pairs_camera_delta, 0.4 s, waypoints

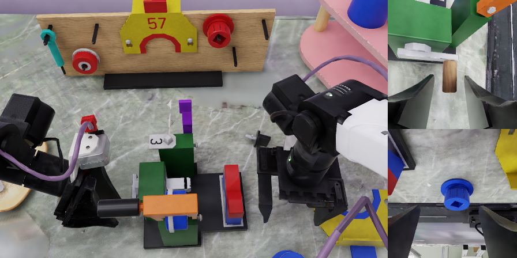R 163 143 622, -2 55 83, 100 6 -2, 81. L -134 133 618, 87 35 34, 4 64 -77, 44. Camera 706, -1 -51 -86

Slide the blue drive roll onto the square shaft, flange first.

R: position x=+4 y=+47 z=-8 rotation rx=-9.0 ry=+0.9 rz=+0.9 grip=+1 | L: position x=+0 y=+0 z=+0 grip=-1
